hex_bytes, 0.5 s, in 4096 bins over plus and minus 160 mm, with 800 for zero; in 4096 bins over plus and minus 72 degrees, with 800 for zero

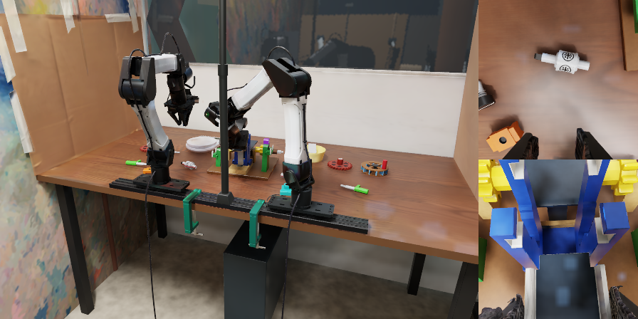R -1 455 1300, 20 71 68, 95 1 -30, 44. L -222 369 1349, 6 97 23, 90 4 -44, 26. Camera 575, 0 36 93, 100 0 0

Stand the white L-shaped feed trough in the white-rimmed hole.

8117D882182380880FFFF8008007FC800800800B9E
